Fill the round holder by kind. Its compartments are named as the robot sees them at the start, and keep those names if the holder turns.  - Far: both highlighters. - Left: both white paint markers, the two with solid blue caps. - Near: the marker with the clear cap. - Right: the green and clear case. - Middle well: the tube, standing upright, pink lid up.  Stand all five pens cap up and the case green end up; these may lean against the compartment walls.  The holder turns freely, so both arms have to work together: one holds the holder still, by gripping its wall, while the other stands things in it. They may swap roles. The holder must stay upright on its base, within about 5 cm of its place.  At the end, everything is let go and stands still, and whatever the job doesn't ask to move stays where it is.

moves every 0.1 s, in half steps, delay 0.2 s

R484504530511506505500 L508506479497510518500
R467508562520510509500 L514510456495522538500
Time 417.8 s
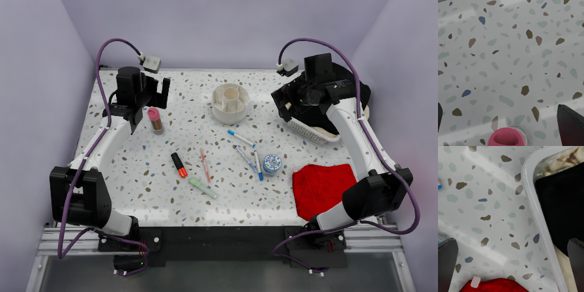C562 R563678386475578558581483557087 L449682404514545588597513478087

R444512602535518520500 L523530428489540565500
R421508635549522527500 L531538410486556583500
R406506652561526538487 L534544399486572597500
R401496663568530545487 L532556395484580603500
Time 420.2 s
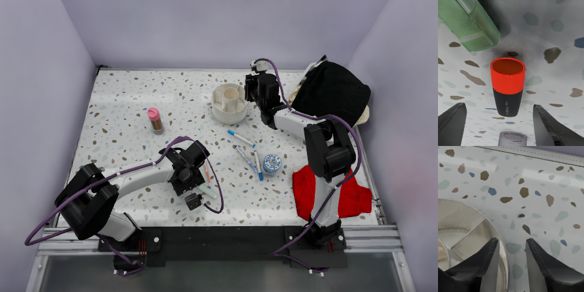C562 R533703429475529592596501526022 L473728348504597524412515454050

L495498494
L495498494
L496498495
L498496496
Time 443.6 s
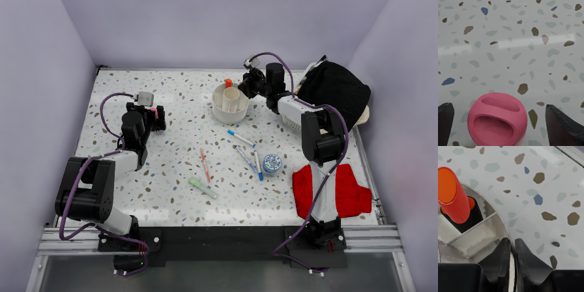C562 R525712436434534567571500571005 L445705399509522597600501491069

L500496500
L500494500
L501494498
L500494500
L500494500
L500494500
L500492500
L500492500
L500494500
L500492500
L502492501
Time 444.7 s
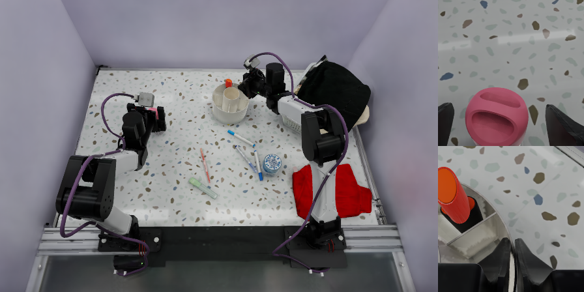C562 R525712436434534567571500571005 L445706399509524597600501491069

L500492500
L500492500
L500494500
hold
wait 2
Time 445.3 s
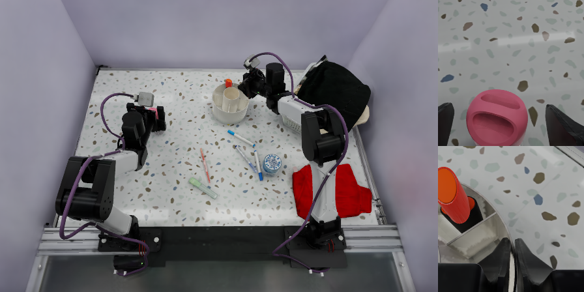C562 R525712436434534567571500571005 L445705399509523597600500491069

hold
L502500501500500500460
L502500501502500501460
L500500500500500500460
L500500500500502500460
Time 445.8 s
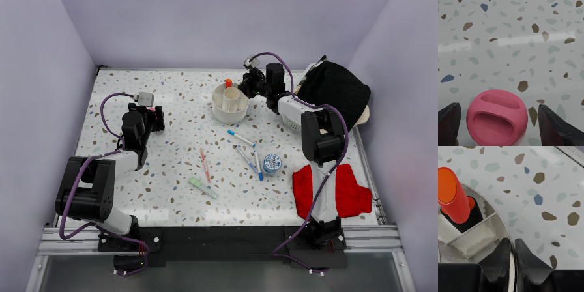C562 R525712436434534567571500571005 L445705399509523597600500491050

L500500500500502500460
L500500500502500501460
hold
hold
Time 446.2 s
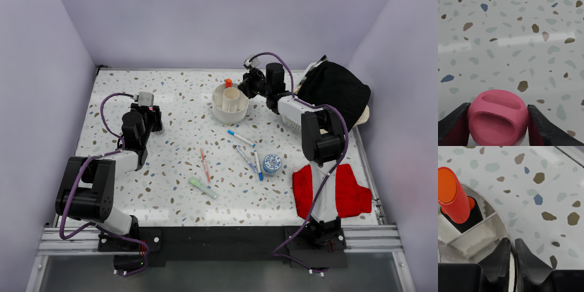C562 R525712436434534567571500571005 L445705399509523597600500491041

L500482503507500500490
L500462503513502499490
L507442505516504499490
L513422506520506499490
L532412510517518500490
L553412515513528502490
L595432527497550500490
L626450536483568503490
